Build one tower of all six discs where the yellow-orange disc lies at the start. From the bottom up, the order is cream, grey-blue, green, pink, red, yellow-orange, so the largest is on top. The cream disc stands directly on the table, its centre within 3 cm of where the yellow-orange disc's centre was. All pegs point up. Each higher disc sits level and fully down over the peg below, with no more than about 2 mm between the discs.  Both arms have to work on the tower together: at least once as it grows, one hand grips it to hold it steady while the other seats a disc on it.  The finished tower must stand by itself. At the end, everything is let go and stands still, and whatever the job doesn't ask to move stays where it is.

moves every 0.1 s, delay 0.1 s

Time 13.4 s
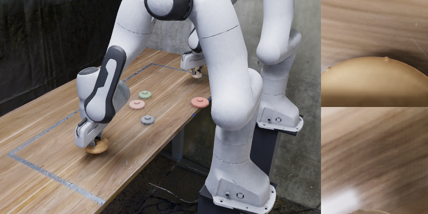C529 R543670636498600501582501557021e588530581 L435676493499600500535501594021e505537468

R479488456499493498500 L512484463500491499500
R479488456500492498500 L512484464500490499500
R479488457500491498500 L512485464501489499500
R480488458500491498500 L512485465501489500500
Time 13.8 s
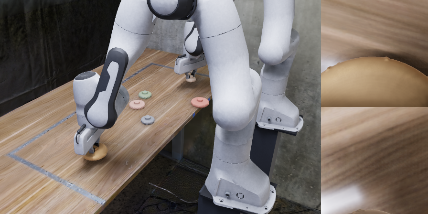C529 R532670623499600500576501565021e585529577 L435675481500600499525501597021e505536464

R479488458500490498500 L512486465501489500500
R479488459501489498500 L511486464501489500500
R479487461501490498500 L511486466501489500500
R478487462501489498500 L511486466501490500500
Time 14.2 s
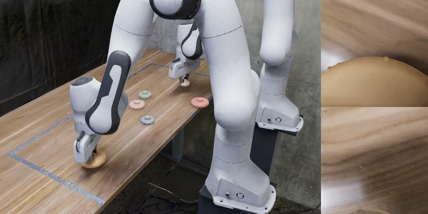C529 R524670613498600499568502574021e584529574 L435675472500600499515501599021e505535461

R477488462501489498500 L511487466501490500500
R477489464501489498500 L511487468501491501500
R477490464501488497500 L511488467501492501500
R476491464501487497500 L511489467501493501500
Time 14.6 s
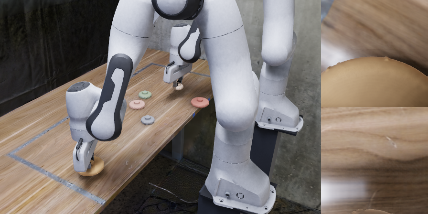C529 R515668600497600499555502583021e581529571 L435675461500600499504501600021e505535458

R476493466501488497500 L511490468501494500500
R475495466501487497500 L511495469501496500500
R474496466502487496500 L510499471
R474497468502487496500 L510503473
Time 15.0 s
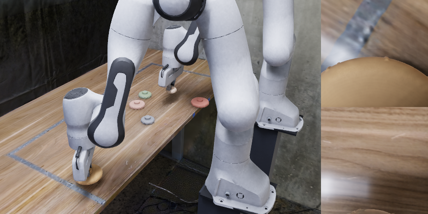C529 R507667590497600499544503590021e579530569 L435676452500600499499501600021e505535455

R473496467502487496500 L509507481
R473496467502487497500 L508510490
R474496469502487497500 L508511497
R474497469502486497500 L506509502
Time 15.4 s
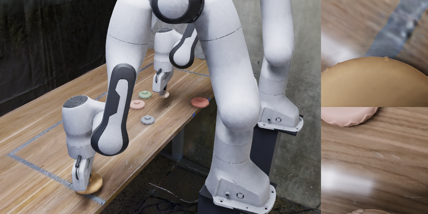C529 R496667577497600498529503596021e574532566 L436679446500600499498501600021e502536453

R473497469503485496500 L505507502
R473497471503485496500 L504504502
R472496471503485497500 L503503501
R472496471503485497500 L502502501
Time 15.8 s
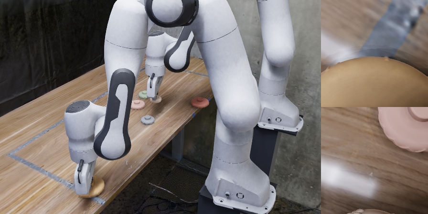C529 R489668567497600498517503599021e570534565 L437682446500600499498501600021e500538454

R473496472503486497500 L502503501
R472496472503486497500 L502503501
R471496471504486497500 L502503501
R471496472504486497500 L502503501
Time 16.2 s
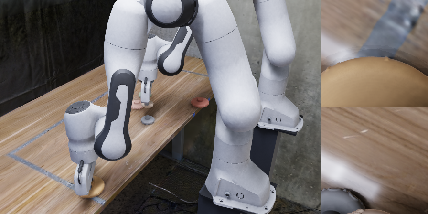C529 R480668556498600497503503600021e565537563 L437683446500600499498501600021e500538453

R470496472504487497500 L502503501
R470496472504487497500 L502503501
R470496474504488498500 L502503501
R469496473504488498500 L502503501
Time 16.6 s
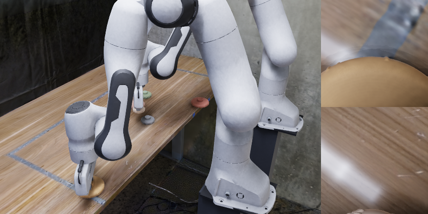C529 R470668543498600496488504599021e559542560 L437683446500600499498501600021e500538453

R468496473505489498500 L502503501
R469496473505489498500 L502503501
R468496473505491498500 L502503501
R467496472505493498500 L502503501
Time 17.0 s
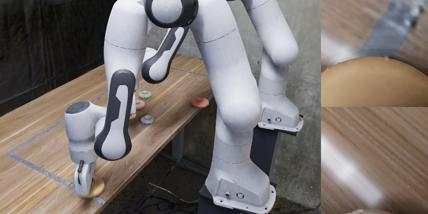C529 R461668532498600496478504598021e554547557 L437683446500600499498501600021e500538453

R467495474505495498500 L502503501
R466495473505497498500 L502503501
R466495473506498498500 L502503501
R466496473506499499500 L502503501
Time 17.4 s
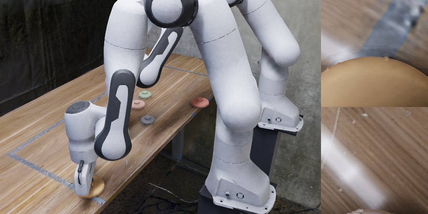C529 R453668523499600495474505596021e549553554 L437683446500600499498501600021e500538453

R466501473506501499500 L502503501
R465506473506502499500 L502503501
R466508475506502499500 L502503501
R471515483507502499500 L502503501
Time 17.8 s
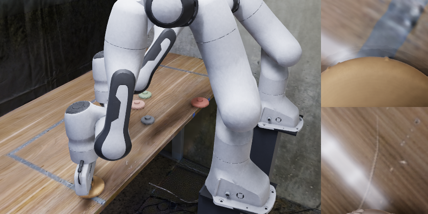C529 R445670512500600494472506596021e543562550 L437683446500600499498501600021e500538453

R477519490507502500500 L502503501
R482519497508502500500 L502503501
R486513501508502500500 L502503501
R488508504508503500500 L502503501
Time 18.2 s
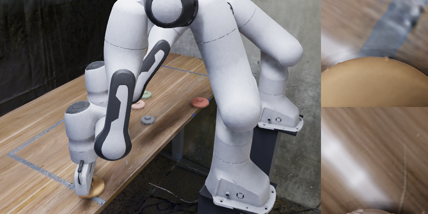C529 R440678507501600494472506596021e539571546 L437683446500600499498501600021e500538453

R491504506507503500500 L502503501
R493501507507502501500 L502503501
R494499507508502501500 L502503501
R495501507508502501500 L502503501
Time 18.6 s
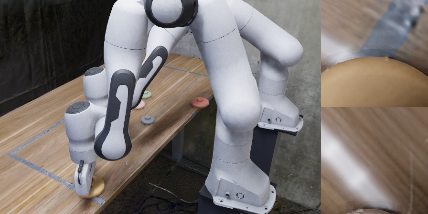C529 R438682506501600494473506596021e537576545 L437683446500600499498501600021e500538453

R495501507507502501500 L502503501
R495504507507502501500 L502503501
R495507507507502501500 L502503501
R495508507507501501500 L502503501
R495507507507501501500 L502503501
R495507507507501501500 L502503501
R495507507507501501500 L502503501
R495507507507501501500 L502503501
R495507507507501501500 L502503501
R495507507507501501500 L502503501
R495507508507501501500 L502503501
R495507508507501501500 L502503501
R495507508507501501500 L502503501
R495507508507501501500 L502503501
R495507508507501501500 L502503501
R495507508507501501500 L502503501
R495507508507501501500 L502503501
R495502508507501501540 L502503501
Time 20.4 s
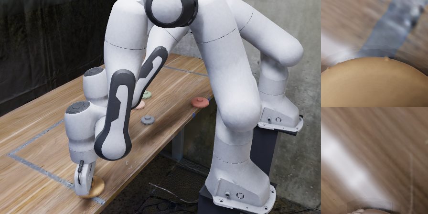C529 R438682506501600494473506596021e537576545 L437683446500600499498501600021e500538453

R495497508507501501540 L502503501
R496498509507502500540 L502503501
R497497509507502500523 L502503501
R496486508507501501509 L502503501
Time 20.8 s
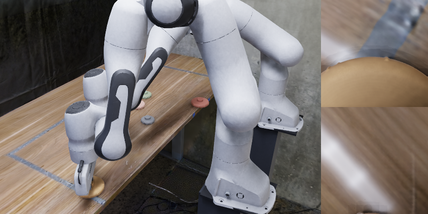C529 R438684506501600494473506596075e537577545 L437683446500600499498501600021e500538453

R496476507507501501500 L502503501
R497461508507501501500 L502503501
R501449510507501501500 L502503501
R512443516507501500500 L502500501501501500540
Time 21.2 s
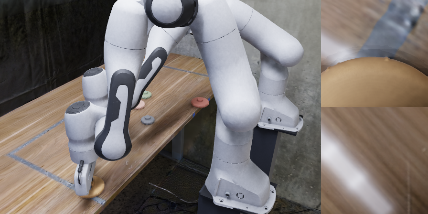C529 R437682506500600494473506596076e537576545 L437683446500600499498501600021e500538453

R523442521507501499500 L502497501501501500540
R537452529507503498500 L503498501501501500540
R546460535506505498500 L505500502501500499524
R552470538505507498500 L505492503501501499510
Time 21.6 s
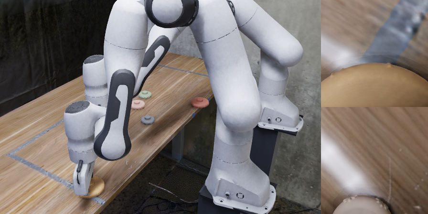C529 R439670509499600496473504596076e541567547 L436682445499600499498501600071e500538453

R555476539504508499500 L505484503
R557480538504510499500 L506470504
R557482537504510499500 L507456506
R557483536504511499500 L514448514501502498500
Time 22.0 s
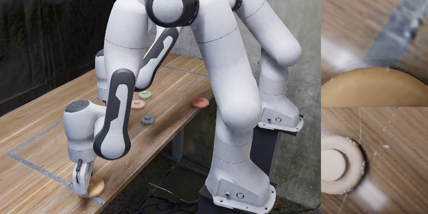C529 R451668519500600497479503598076e548555551 L435679446498600499499501600076e502536453

R556483536504511500500 L521445522501503498500
R556483537504512500500 L530452532501505498500
R556483538504512500500 L537461537500508497500
R555482539504512500500 L541472540500510497500
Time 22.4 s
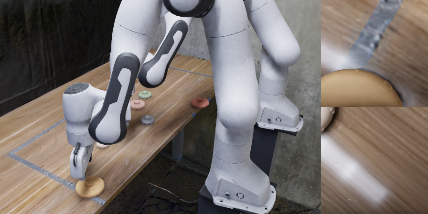C529 R464668527501600497487503599076e554547554 L436668454497600500505500600076e511531454

R554482539504512501500 L542480541500511497500
R554483538504513501500 L541486542500512497500
R554484537504513501500 L540489542500513497500
R554484537503513500500 L539491541499514497500
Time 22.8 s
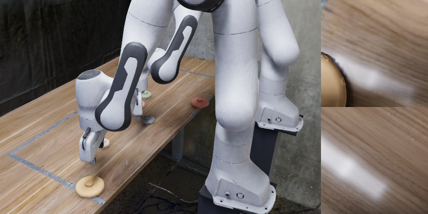C529 R474668535501600497495503600076e560541556 L443665465498600500516500599076e518528455

R554484536503513500500 L538491540499515498500
R554484536503513500500 L538491540499516498500
R553484536503513500500 L537491539499516499500
R553485535503513501500 L536491539499516499500
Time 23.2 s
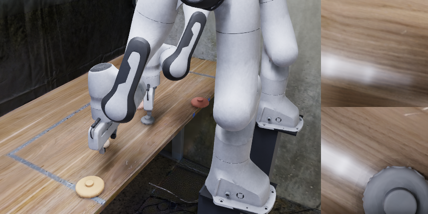C529 R488668545501600497507503600076e568535558 L451665481500600500534500594076e521527458

R553485535503513501500 L536491538499517500500
R553486534503513501500 L535492537499517500500
R553486533503513500500 L534492536499518500500
R553486533503512500500 L534492535499518500500
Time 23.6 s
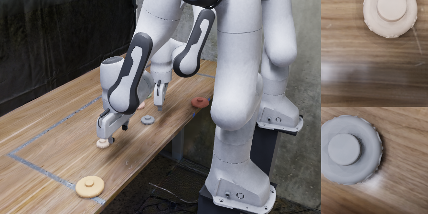C529 R500668554501600497517502599076e575531559 L459665494500600501549499587076e524526461

R552486532503512500500 L533493534499518500500
R552486532503512501500 L532493534499518500500
R552487532502511501500 L531493534499518500500
R552487531502511501500 L530493534499518501500
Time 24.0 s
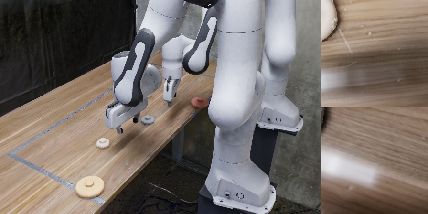C529 R512667563501600498527501596076e583527560 L467665508501600501563499578076e526526464

R552487531502509500500 L528493534499517501500
R552488531502508500500 L527494535499516501500
R551488530502507501500 L525495535498515500500
R551489529501507501500 L525497536498514500500
